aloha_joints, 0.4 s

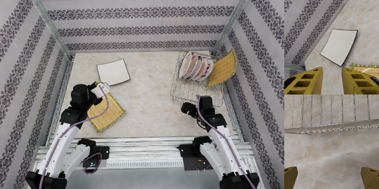R joints 6 39 33 -47 0 29, 205 -280 114, 58 6 -81, -29 -92 -28, 84. L joints -12 46 46 -25 0 46, 289 229 257, 87 -23 -43, -48 -59 -65, 23. Camera -160 5 952, 49 0 -87, -2 -100 -1
[-0.218, 0.796, 0.797, -0.441, 0.004, 0.800, 0.24, 0.109, 0.686, 0.568, -0.822, 0.005, 0.498, 0.90]

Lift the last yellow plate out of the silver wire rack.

[-0.218, 0.796, 0.797, -0.441, 0.004, 0.800, 0.24, -0.230, 0.747, 0.609, -0.932, -0.057, 0.088, 0.90]
